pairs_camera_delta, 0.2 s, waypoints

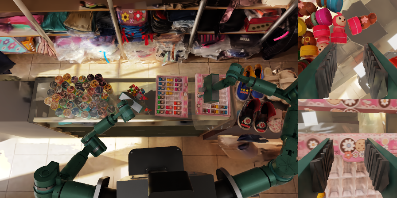R 318 -35 1237, -20 16 97, 6 -98 18, 34. L -61 13 1288, 25 -4 97, 80 57 -18, 29. Camera 1272, -1 -30 -95

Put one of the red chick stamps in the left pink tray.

R: position x=+0 y=+0 z=+0 grip=+1 | L: position x=+0 y=+4 z=+9 rotation rx=+0.0 ry=-0.1 rz=+0.1
